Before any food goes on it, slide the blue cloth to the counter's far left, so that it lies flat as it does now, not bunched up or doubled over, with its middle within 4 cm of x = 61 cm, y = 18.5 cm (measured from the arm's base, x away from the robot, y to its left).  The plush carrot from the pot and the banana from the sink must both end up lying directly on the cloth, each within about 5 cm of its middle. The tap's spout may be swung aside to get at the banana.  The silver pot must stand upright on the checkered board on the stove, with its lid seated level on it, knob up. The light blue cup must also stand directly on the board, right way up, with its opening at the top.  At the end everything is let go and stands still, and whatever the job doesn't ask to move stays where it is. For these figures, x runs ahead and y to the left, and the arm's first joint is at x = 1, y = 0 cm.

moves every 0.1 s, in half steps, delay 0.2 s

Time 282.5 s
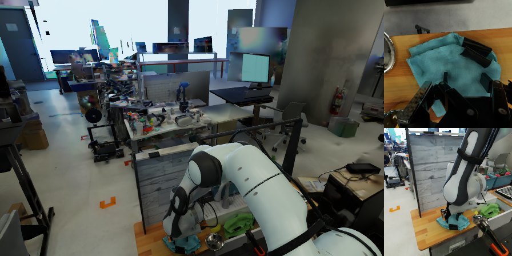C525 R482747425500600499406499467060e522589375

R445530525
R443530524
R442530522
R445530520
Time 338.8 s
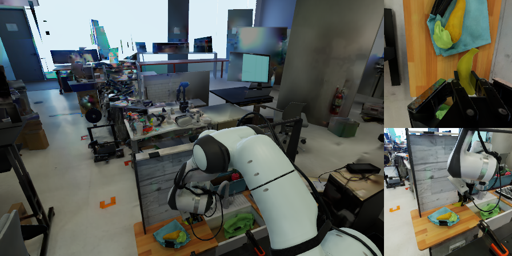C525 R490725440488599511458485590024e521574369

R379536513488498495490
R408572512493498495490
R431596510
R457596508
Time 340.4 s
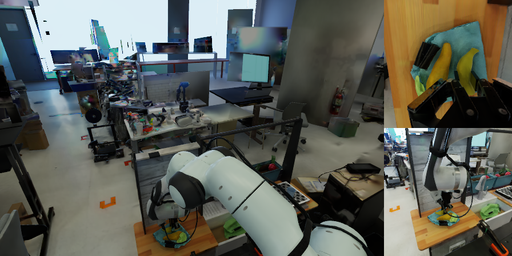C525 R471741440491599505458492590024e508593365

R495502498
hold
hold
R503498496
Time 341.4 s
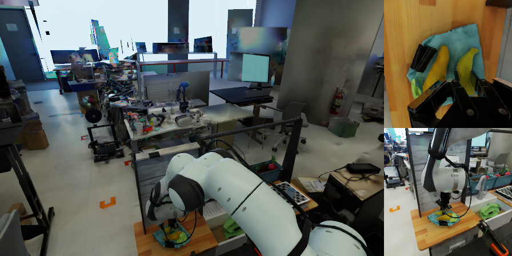C525 R470742440491599505458492590024e508594365

hold
R501498497500500500514
R501498497500500500509
R501498497500500500509
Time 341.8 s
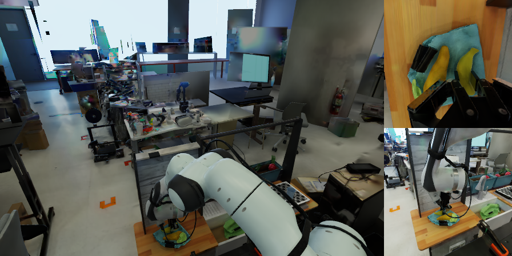C525 R470742440491599505458492590024e507594365

hold
hold
hold
hold
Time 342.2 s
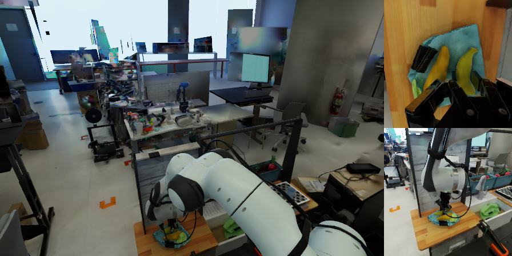C525 R470742440491599505458492590033e507592365

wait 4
R500482500
R500466500
R510430493500500500533
R520400486500500500533
R539376470498498501530
R554364456498498501520
R552384452496498502512
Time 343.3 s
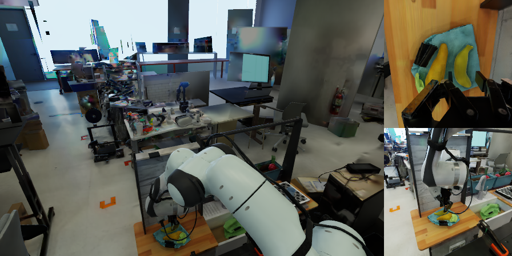C525 R472730440491599506458491590058e509582362

R545408455
R528446466
R515474477
R507492488
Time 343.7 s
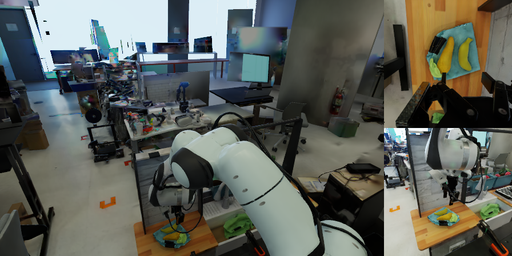C525 R478717435490599505458492590066e512570359

R501500497
R496500502
R495498507
R495498507
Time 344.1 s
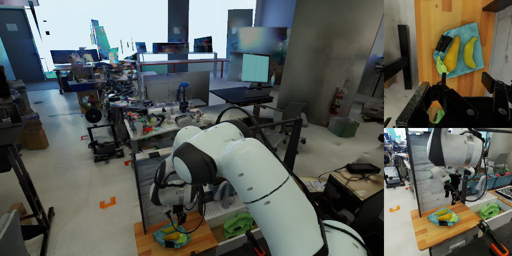C525 R479716433491600504458493590066e513567358

R495498507
R495498507
R496498506
R496500506
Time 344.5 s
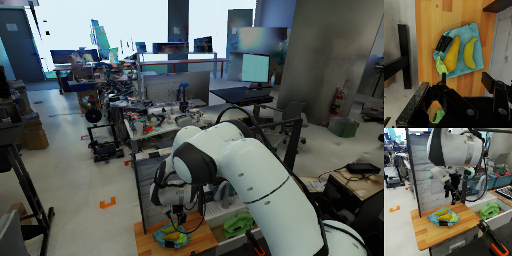C525 R479716433491599504457492590066e513567358

R497500504
hold
hold
hold
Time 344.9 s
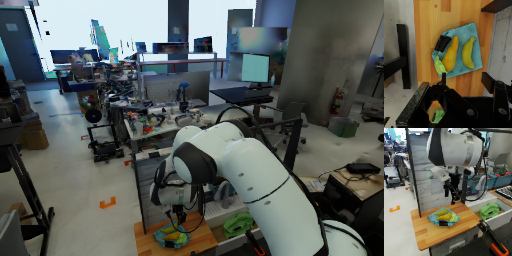C525 R479715433490599504457492590066e513566358

hold
hold
hold
hold
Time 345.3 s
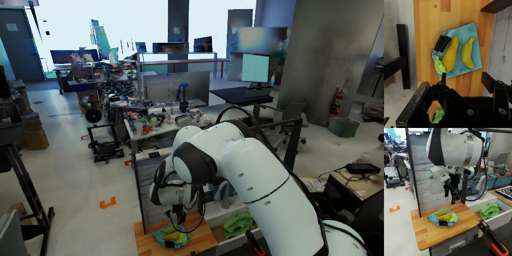C525 R479715433490599505457492590066e513566358

hold
hold
hold
hold
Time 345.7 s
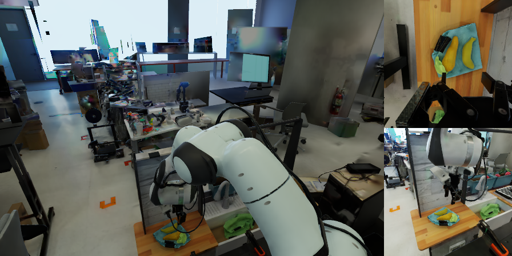C525 R479715433490599504457492590066e513566358

hold
hold
hold
